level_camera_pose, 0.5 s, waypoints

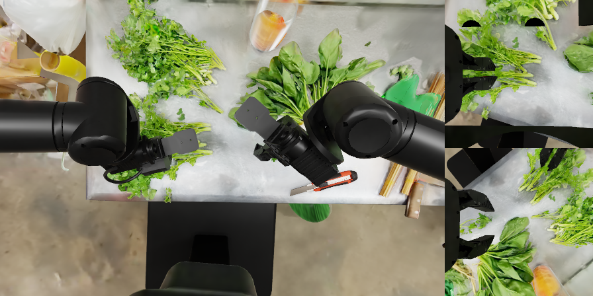R 135 640 1, -4 100 8, 64 -4 77, 65. L -146 710 -43, -1 100 -1, 24 -1 -97, 12. Camera 749, 2 100 -4, 100 -2 0
R534660250496600508564496577065 L464677239499600499524499403012

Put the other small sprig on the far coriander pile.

R554664238500600501560499580065 L464663239492600498523500403009
